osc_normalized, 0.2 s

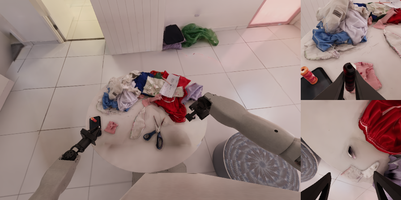R 465 -236 129, 5 -8 -100, 82 58 -1, 65. L 376 419 104, 84 -42 -33, -47 -88 -6, 16. Base. Head 0 62. Camera 162 60 894, 47 2 -88, 0 -100 -2

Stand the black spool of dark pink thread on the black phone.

[0.000, 0.000, 0.000, 0.000, 0.000, 0.000, -0.47, -0.047, 0.159, -0.042, -0.073, -0.095, 0.159, 0.97, 0.000, 0.000, 0.000, 0.000, 0.000]
